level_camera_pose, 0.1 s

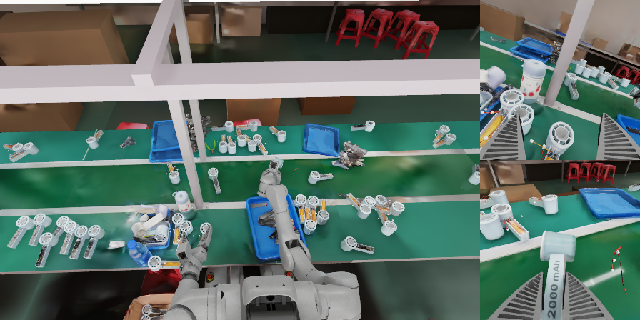R 208 1169 868, 24 64 73, 95 0 -32, 30. L -188 1095 468, -2 37 93, 93 -32 15, 119. Camera 1242, 0 78 63, 100 -1 0
R552792467524564573595500468030 L453774367498537593593468515119

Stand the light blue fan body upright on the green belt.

R553792467521565573594506467020
